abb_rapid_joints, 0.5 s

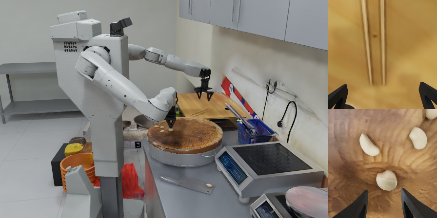R joints -62 -22 93 104 30 6 84, 399 101 169, 0 0 -100, -2 100 0, 42. L joints 66 64 -82 -62 -17 -42 67, 617 593 201, 0 -3 -100, -76 65 -2, 89. Camera 563 -1684 935, -11 93 -34, 99 12 0
T_ROB_R: MoveAbsJ [-62.0,-21.8,93.3,103.8,29.9,5.6,83.5], vmax, fine, tool0;
T_ROB_R: g_MoveTo 42.2;
T_ROB_L: MoveAbsJ [66.1,63.9,-82.0,-61.8,-16.5,-41.5,67.0], vmax, fine, tool0;
T_ROB_L: g_MoveTo 89.0;

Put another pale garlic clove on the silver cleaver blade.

T_ROB_R: MoveAbsJ [-61.6,-21.5,93.7,103.0,30.3,5.7,82.8], vmax, fine, tool0;
T_ROB_R: g_MoveTo 43.5;
T_ROB_L: g_MoveTo 90.0;
